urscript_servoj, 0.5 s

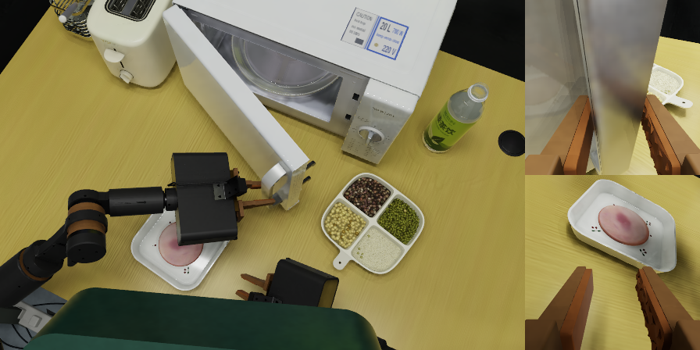R joints 127 -74 -2 125 -14 -56 -165, 200 12 80, 35 79 -50, 92 -20 34, 21. L joints -105 -84 147 -125 -26 48 22, 347 -7 139, 22 -94 -27, -97 -23 0, 21. Camera 123 -21 886, 32 3 -95, 9 -100 0
servoj([2.2106, -1.2856, -0.0306, 2.1762, -0.2393, -0.9746, -2.8846]) # right
rq_move(181) # right
servoj([-1.8400, -1.4684, 2.5653, -2.1830, -0.4571, 0.8424, 0.3804]) # left
rq_move(180) # left

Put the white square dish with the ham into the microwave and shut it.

servoj([2.5034, -1.4654, -0.1934, 2.0478, -0.0010, -0.9539, -2.8757]) # right
rq_move(185) # right
servoj([-1.8270, -1.4874, 2.5484, -2.1854, -0.4636, 0.8622, 0.4005]) # left
rq_move(193) # left
